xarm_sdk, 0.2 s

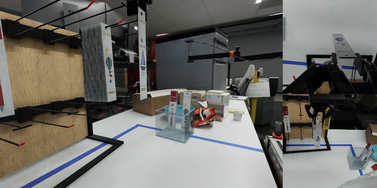R 365 139 394, 0 0 -100, -9 100 0, 33. Camera 191 398 267, 54 -83 -13, -84 -54 -2
arm.set_servo_cartesian([365.0, 138.5, 393.5, -180.0, 0.0, -174.6])
arm.set_gripper_position(323)

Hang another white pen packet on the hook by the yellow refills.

arm.set_servo_cartesian([372.0, 133.8, 394.6, -180.0, -0.2, -174.6])
arm.set_gripper_position(0)
